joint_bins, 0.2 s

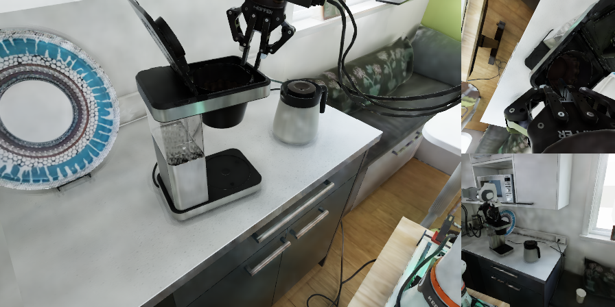R joints 4 -17 -2 -113 6 106 66, 511 42 565, 16 12 -98, 89 41 20, 24. Camera 127 490 810, 54 -54 -64, -71 -70 0

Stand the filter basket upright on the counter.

128 128 128 128 128 129 127 67
